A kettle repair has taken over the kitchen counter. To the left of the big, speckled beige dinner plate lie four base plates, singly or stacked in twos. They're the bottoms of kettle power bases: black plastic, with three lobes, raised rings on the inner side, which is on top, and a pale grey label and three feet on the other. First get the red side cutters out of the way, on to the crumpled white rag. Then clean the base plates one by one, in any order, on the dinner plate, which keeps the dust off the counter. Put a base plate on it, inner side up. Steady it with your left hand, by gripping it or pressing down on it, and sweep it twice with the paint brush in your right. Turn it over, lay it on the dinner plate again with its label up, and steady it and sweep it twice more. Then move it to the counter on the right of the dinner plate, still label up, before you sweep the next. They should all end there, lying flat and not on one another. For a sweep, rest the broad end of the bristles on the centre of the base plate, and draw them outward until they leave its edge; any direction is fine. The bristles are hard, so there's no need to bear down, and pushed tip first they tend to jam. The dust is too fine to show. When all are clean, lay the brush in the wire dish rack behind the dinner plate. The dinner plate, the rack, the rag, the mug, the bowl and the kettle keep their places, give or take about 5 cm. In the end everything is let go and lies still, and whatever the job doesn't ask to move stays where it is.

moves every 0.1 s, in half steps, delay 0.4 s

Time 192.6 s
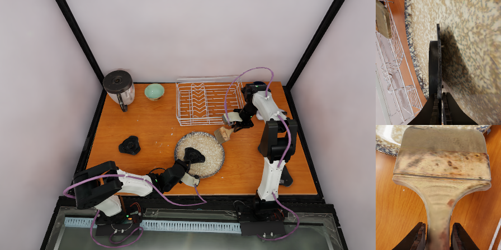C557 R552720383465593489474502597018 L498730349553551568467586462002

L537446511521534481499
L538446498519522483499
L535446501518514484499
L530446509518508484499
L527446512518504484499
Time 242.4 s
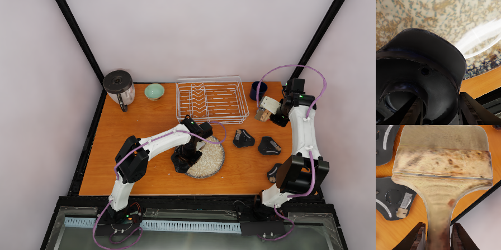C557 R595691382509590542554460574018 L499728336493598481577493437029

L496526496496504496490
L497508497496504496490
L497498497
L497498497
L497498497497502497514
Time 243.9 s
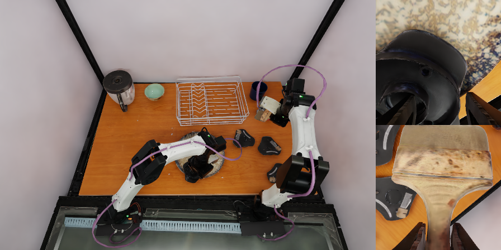C557 R595691382509590542554460574018 L506739330491597478567489427041

L499434499551532493500
L491458495557538502493
L492468500562540504493
L492464511564538503493
L496456518568538499500
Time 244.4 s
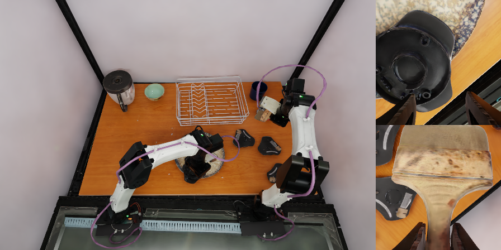C557 R595691382509590542554460574018 L504727326497599487561492421041

L499452521569538497495
L499452518569538497500
L502454518571538496500
L503456520569538494500
L506462520571538490500
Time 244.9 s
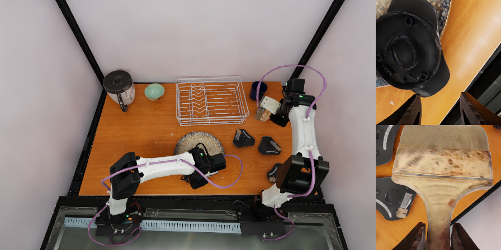C557 R595691382509590542554460574018 L500727321492598516537518409030

L510462518569538486500
L513466515569538483500
L520466514567538479500
L524466512567538479500
L527464509567538476500
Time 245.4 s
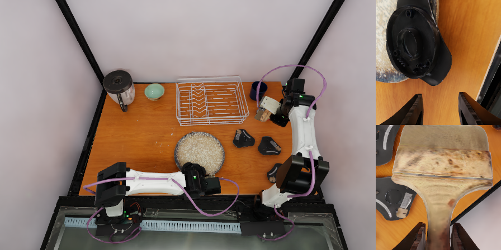C557 R595691382509590542554460574018 L495727319497589546510546412028

L528460508566536475500
L528458505566536472500
L531454502564536470500
L531452499562534471500
L534450499556528471500
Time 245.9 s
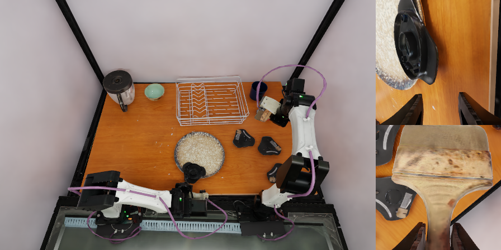C557 R595691382509590542554460574018 L492731316514572567485569429028

L537448499550524468500
L540460508538506470500
L540472516525492471500
L539470518518486473500
L529468514514488477500
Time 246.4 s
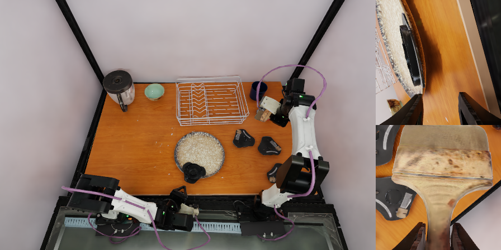C557 R595691382509590542554460574018 L490735315536553577471585456028

L528456511512488476500
L523456511512488479500
L520458511512488481500
L520460511512488481500
L520462508510490481500
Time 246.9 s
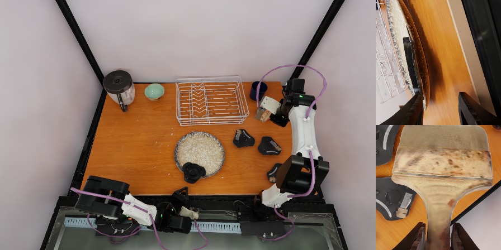C557 R595691382509590542554460574018 L493736315541546579473588462028

L517468508507492484500
L509480505505494489500
L501490504504496496500
L500496503
hold
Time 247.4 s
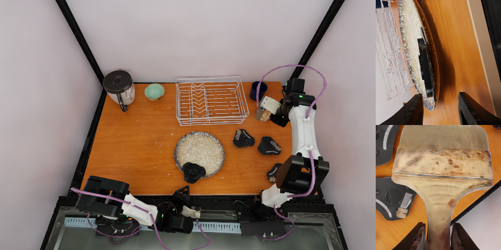C557 R595691382509590542554460574018 L496732316541541582480591464028

L499504499
L497506500
L497506500
L499504499
L499504499
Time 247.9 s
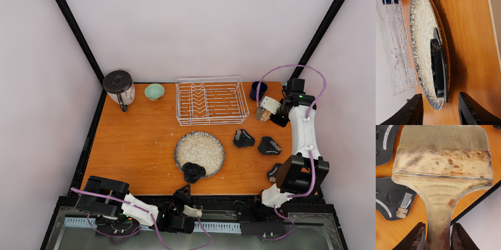C557 R595691382509590542554460574018 L496731316540538583483593466028

L499504499
L497504500
hold
R476508491492484503490 L504514510497494503500
R450518480485466507490 L512524520497488503500
R426528470476450510490 L513526529497484503490
R413536466471442513490 L513520532497484500490
R400544471469436515490 L508512527497488497487
R399548475469436518490 L509508520497490497493
R401550485471438516490 L507506515497494497495
R404552493473440516490 L512504514497494497500
R405552503478444515490 L509504514499494499500
